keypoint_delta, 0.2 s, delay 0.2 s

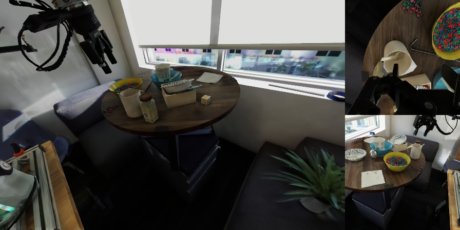R -234 105 453, 9 98 15, -8 -14 99, 78. Camera 301, -7 60 79, 99 11 0

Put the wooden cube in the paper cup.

R569508502482500500511503490
